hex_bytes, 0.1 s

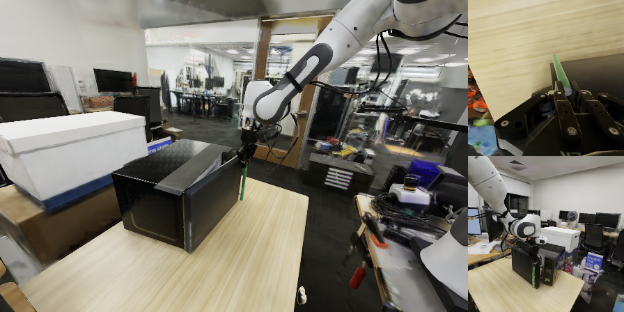R 77 330 679, -3 100 2, -61 0 -79, 15. Camera 561, 3 40 92, 100 -8 0

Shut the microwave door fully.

7B78098037F18017D4FF6
